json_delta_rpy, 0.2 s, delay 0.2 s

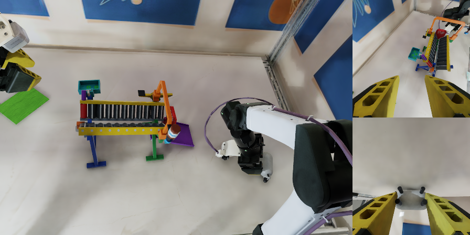R 252 -367 24, -16 -54 -83, 96 -30 1, 52. L 385 242 279, 35 -66 -67, -88 -47 0, 46. Camera -1 -2 699, 53 -14 -84, -8 -99 12

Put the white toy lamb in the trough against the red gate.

{"right": {"position": {"x": 9.4, "y": 6.4, "z": 31.0}, "rotation": {"roll": 0.8, "pitch": -3.5, "yaw": -0.6}, "grip": 0.51}}
